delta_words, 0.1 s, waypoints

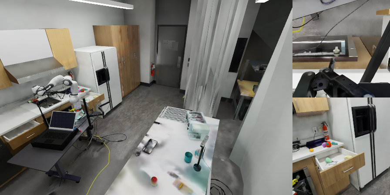R -1658 1167 1878, 2 100 4, -46 4 -89, 87. Camera 1543, 0 48 88, 100 0 0

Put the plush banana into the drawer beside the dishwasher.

R right 12 up 7 away 30 tipnear 2 ccw 1 tipleft 1 open 1
